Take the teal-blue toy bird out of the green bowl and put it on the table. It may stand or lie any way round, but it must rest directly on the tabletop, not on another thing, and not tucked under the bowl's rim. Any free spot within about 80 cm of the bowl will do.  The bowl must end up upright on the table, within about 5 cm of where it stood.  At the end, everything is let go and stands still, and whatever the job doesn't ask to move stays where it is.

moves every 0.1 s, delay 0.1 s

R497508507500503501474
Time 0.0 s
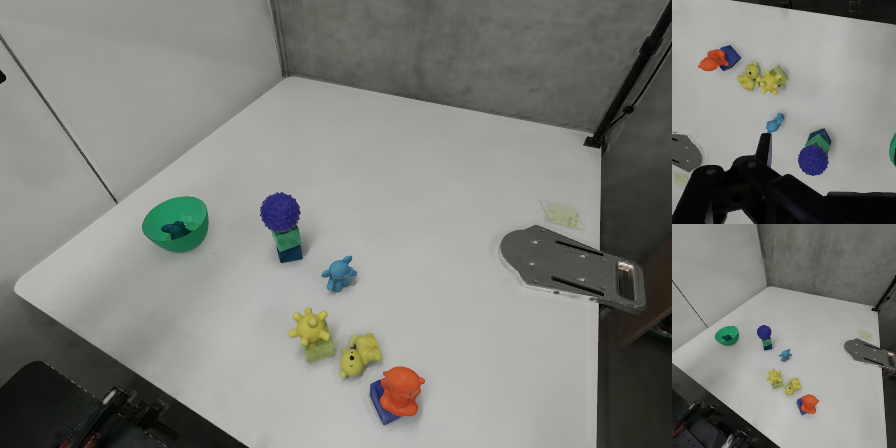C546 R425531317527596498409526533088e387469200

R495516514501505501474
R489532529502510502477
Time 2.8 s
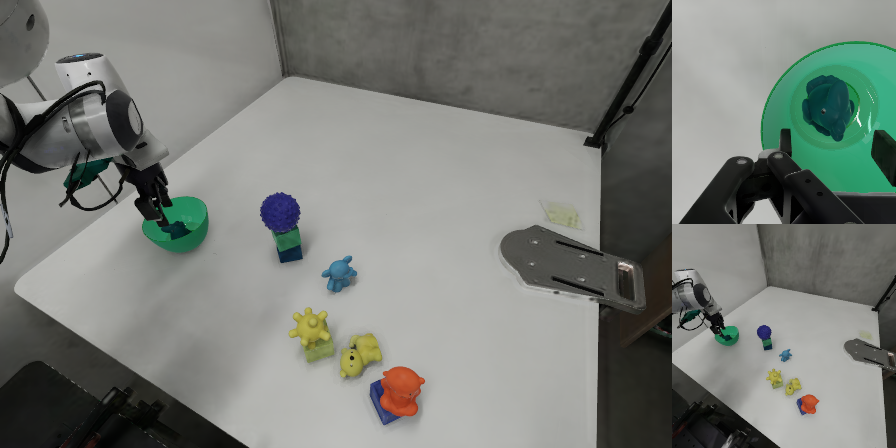C546 R395637389498600498480502598062e421498301

R502500508
R502500507
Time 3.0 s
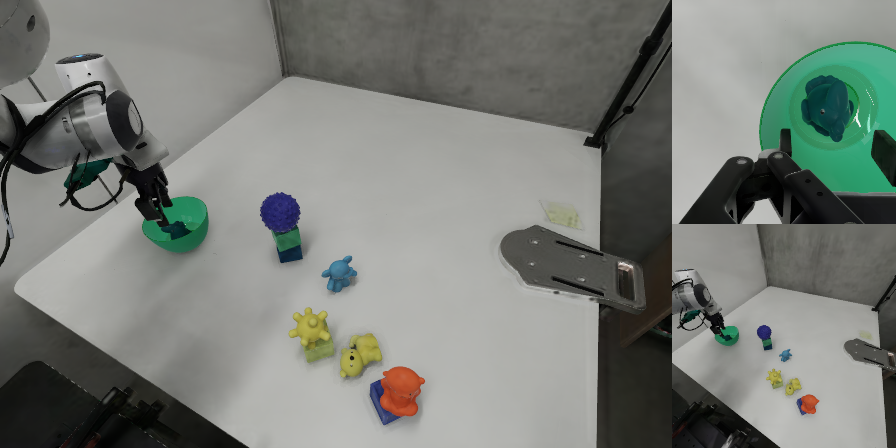C546 R394637390499600498480501598062e421498302

R502501506
R501501504
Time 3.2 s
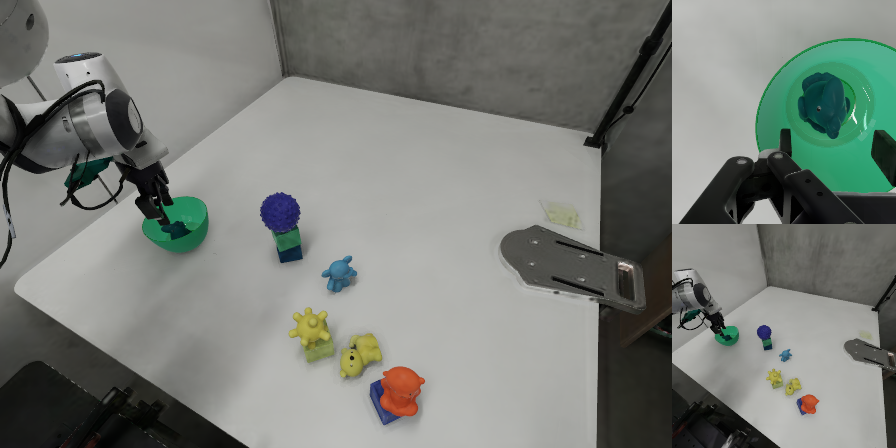C546 R395636391500600499480501598062e421498302

R500501502
hold
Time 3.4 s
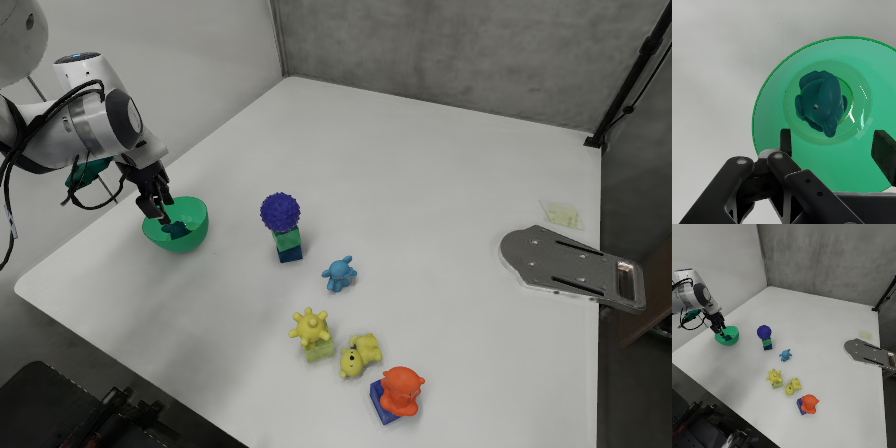C546 R395637391500600499481501598062e420498302

hold
hold
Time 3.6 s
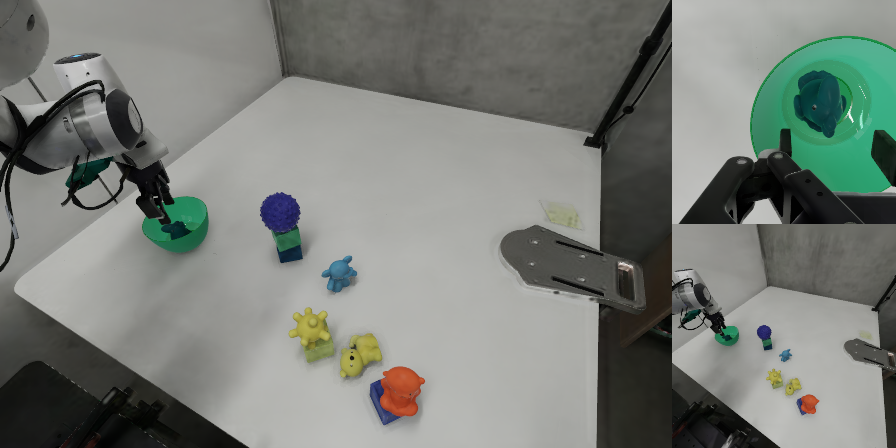C546 R395637391500600500481500598062e420499302

hold
R498509501
R495519503
R495531503
R495539503
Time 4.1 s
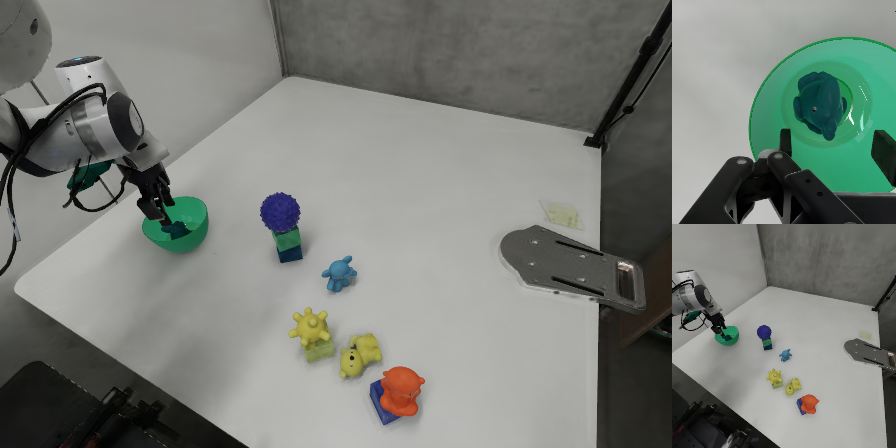C546 R395639392500600500481500598062e420500303

R497538503
R498533503
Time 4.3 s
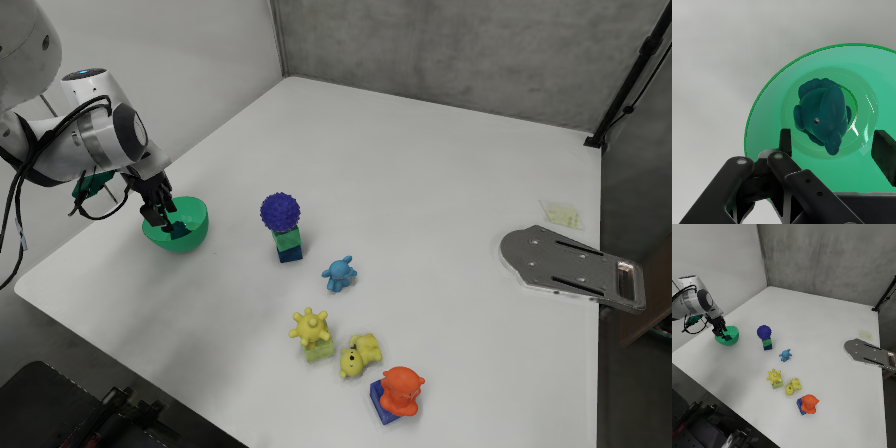C546 R394645391500600499481501598062e419504305

R500524504
R500517504
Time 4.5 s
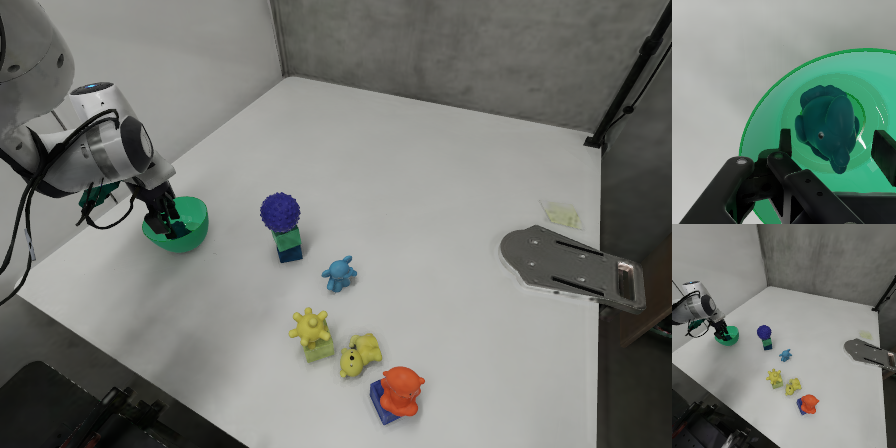C546 R394650391500600499480501598062e419507307

R500511504
R500508503
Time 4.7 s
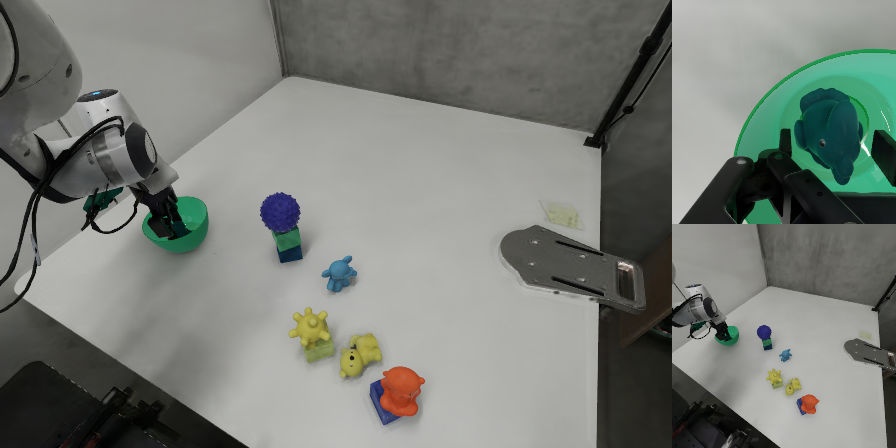C546 R394653392500600499481501598062e419509308

R500505502
R500503502
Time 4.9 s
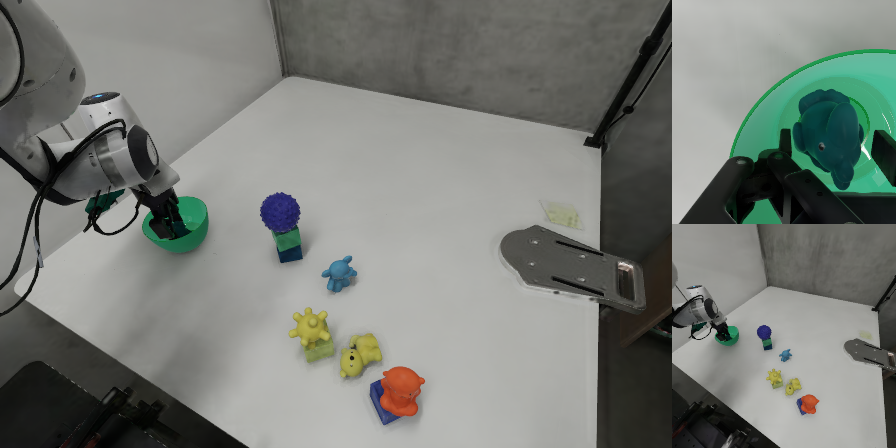C546 R394654392500600499481501598062e418510308

hold
hold
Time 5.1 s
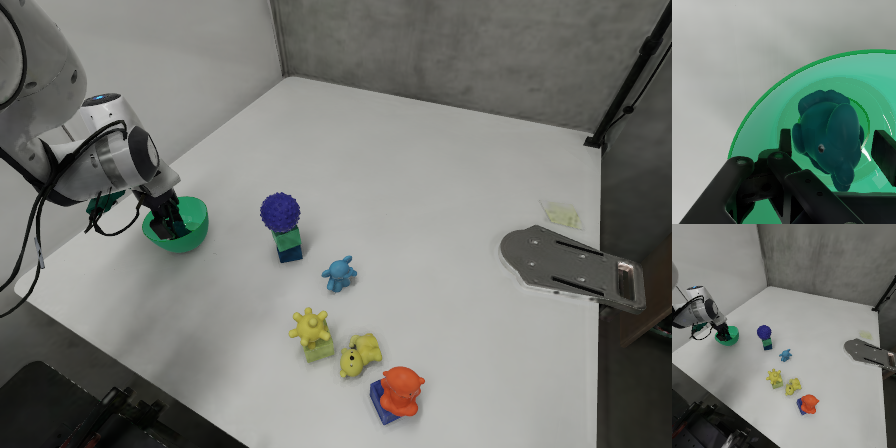C546 R394654392500600499481501598062e418511308

hold
hold
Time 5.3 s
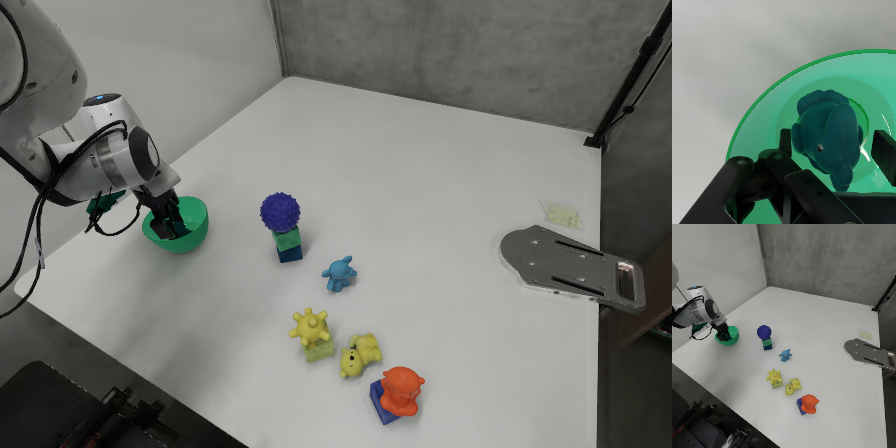C546 R394654392500600500481500598062e418511308

hold
R500500500500501500460
R500500500500501500460
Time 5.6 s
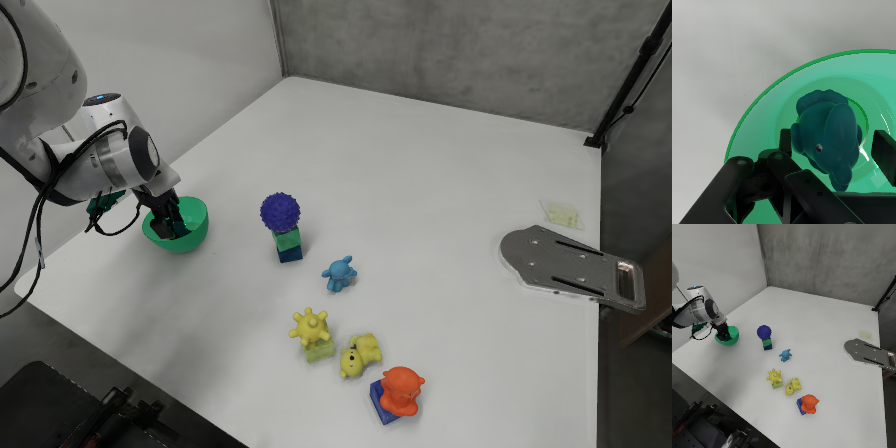C546 R394654392500600500481500598062e418511308

R500500500500500500460
R500500500500500500460
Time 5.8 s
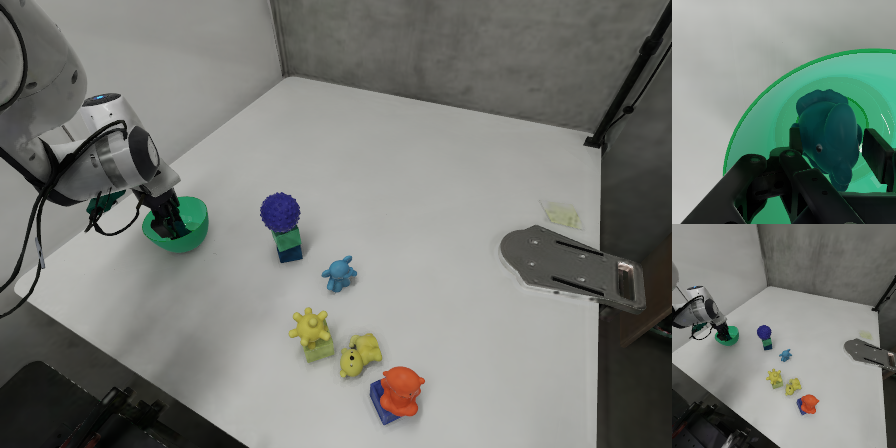C546 R394654392500600500481500598045e418511309

R500500500500500500460
R500500500500500500470
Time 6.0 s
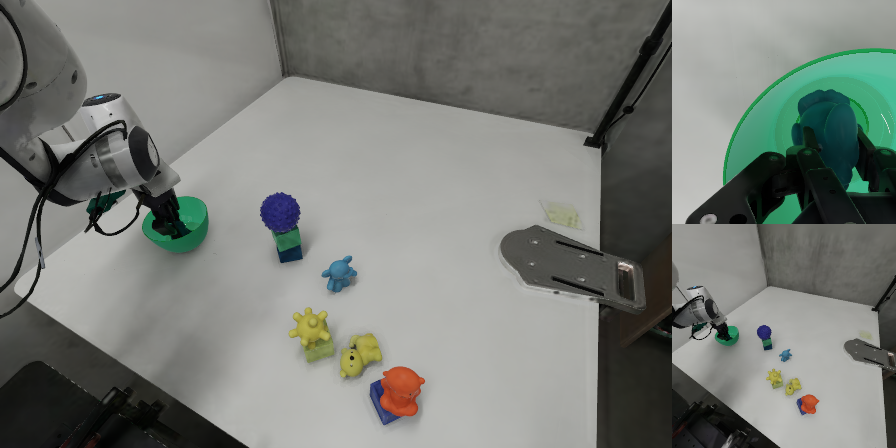C546 R394654392500600500481500598029e418511309

R500500500500500500472
R500500500500500500472
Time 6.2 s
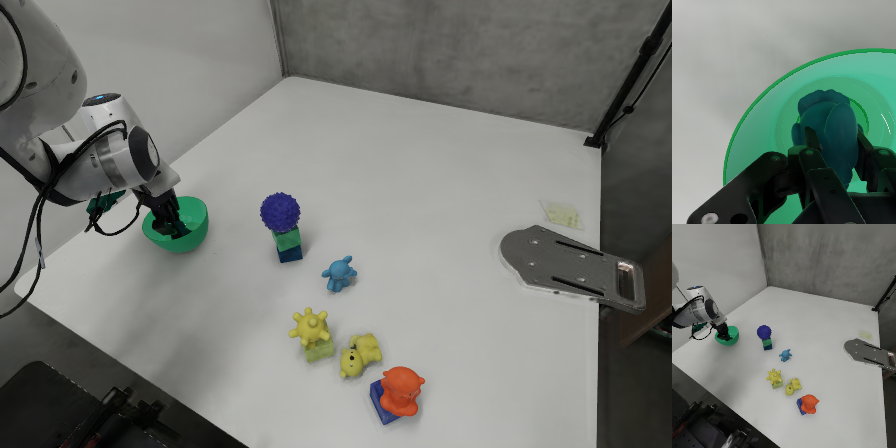C546 R394654392500600500481500598028e418511309

R500489500500500500472
R500478500
R500455498
R501433494
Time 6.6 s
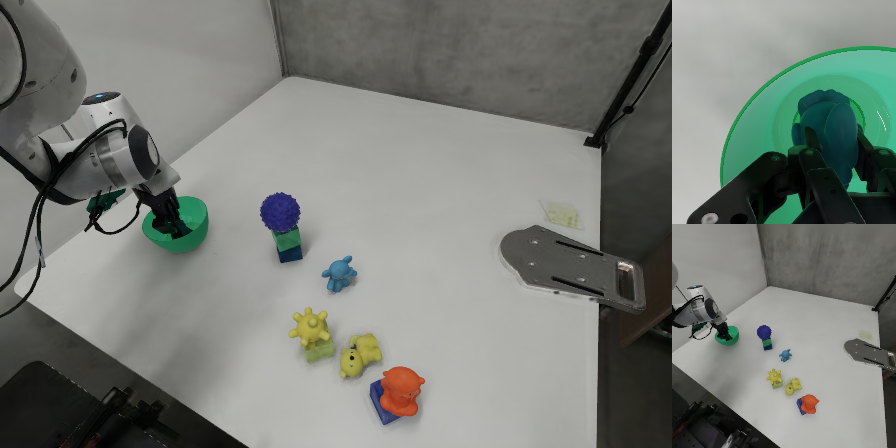C546 R394653394500600501481499598028e418510308

R508421475
R516418453497500501490
